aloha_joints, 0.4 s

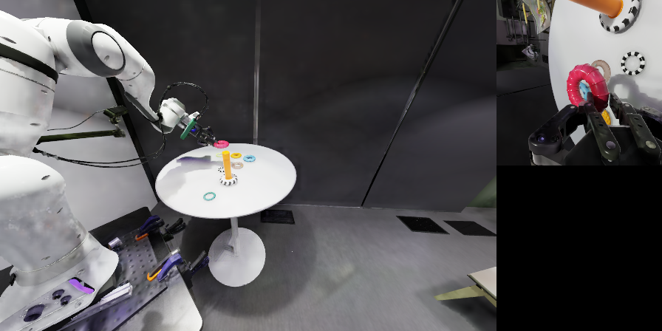R joints 31 31 8 -100 -64 120 31, 640 286 177, 54 -52 -66, -48 46 -75, 27. Camera 192 -485 498, 61 63 -49, 72 -70 -1
[0.537, 0.535, 0.133, -1.738, -1.110, 2.089, 0.540, 0.32]

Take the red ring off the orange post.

[0.569, 0.707, 0.129, -1.589, -1.149, 2.092, 0.566, 0.00]
